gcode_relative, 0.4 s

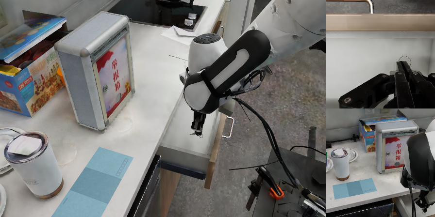R 555 -47 130, -4 -1 -100, -30 96 0, 6. Camera 290 518 808, 43 -59 -68, -81 -59 0

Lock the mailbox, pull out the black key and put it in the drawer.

G91 G1 X0.1 Y-0.2 Z-26.6 A0.0 B-0.2 C0.0 S0.1
